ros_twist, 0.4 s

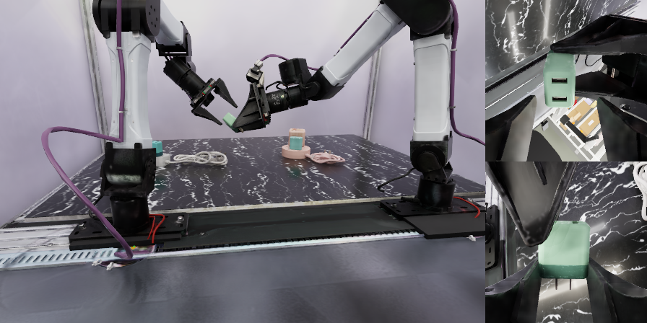R 261 78 153, 10 97 -24, 88 -20 -43, 41. L 271 111 184, -13 -72 -69, 19 -70 69, 59. Camera -484 163 282, 95 -12 -30, -13 -99 0

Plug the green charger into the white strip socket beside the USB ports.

right_twist: {linear: {x: 0.000, y: 0.000, z: 0.000}, angular: {x: 0.00, y: 0.00, z: 0.00}}
right_gripper: {position: 0.000}
left_twist: {linear: {x: -0.003, y: -0.019, z: -0.017}, angular: {x: 0.01, y: -0.01, z: -0.01}}
left_gripper: {position: 0.059}
